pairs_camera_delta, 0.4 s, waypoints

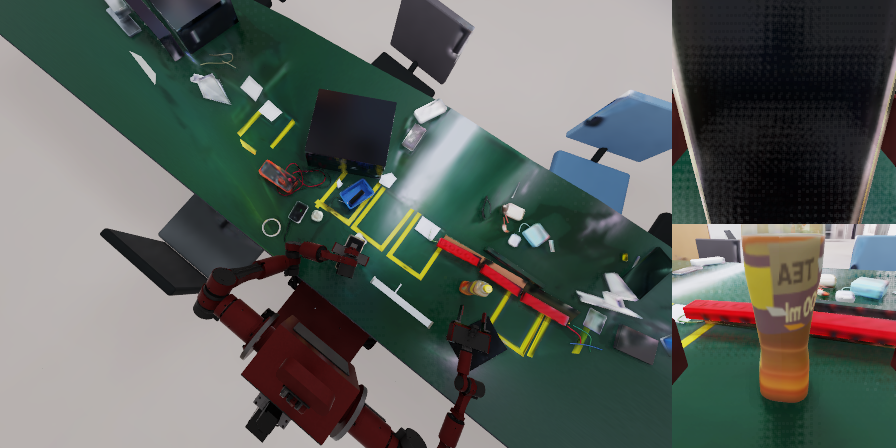R 584 374 1291, 31 -90 31, 95 31 -5, 92. L 64 149 1423, 2 15 99, 91 40 -8, 83. Camera 1472, 0 -19 -98

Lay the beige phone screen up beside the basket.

R: position x=+0 y=+0 z=+1 rotation rx=-0.5 ry=+0.1 rz=+0.0 grip=-1 | L: position x=+0 y=-5 z=-24 rotation rx=+0.0 ry=-0.3 rz=+0.1 grip=-41
